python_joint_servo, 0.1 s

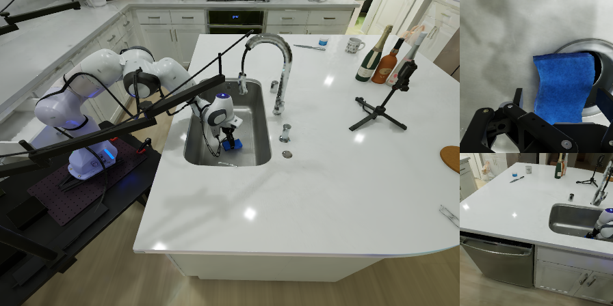R joints -51 59 13 -92 -32 153 24, 528 -424 -219, 3 -11 -99, 66 75 -6, 88. Camera -209 -915 705, 55 37 -75, 56 -83 0
arm.servo_j([-0.893, 1.022, 0.225, -1.602, -0.567, 2.675, 0.422])
arm.gripper.move(0.088)

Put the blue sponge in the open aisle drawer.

arm.servo_j([-0.902, 1.109, 0.248, -1.498, -0.548, 2.657, 0.385])
